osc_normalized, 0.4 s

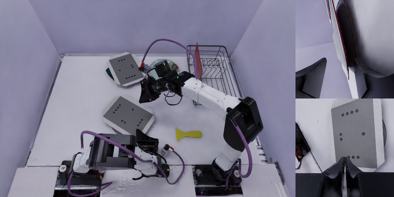R 283 49 170, 13 75 -65, 71 -52 -47, 0. L 161 57 40, 97 7 -24, -24 4 -97, 49. Camera -129 14 855, 52 1 -85, 3 -100 1

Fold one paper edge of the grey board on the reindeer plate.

[0.000, 0.000, 0.000, 0.000, -0.003, -0.002, 1.00, 0.002, 0.003, 0.005, 0.000, 0.003, -0.003, -0.12]
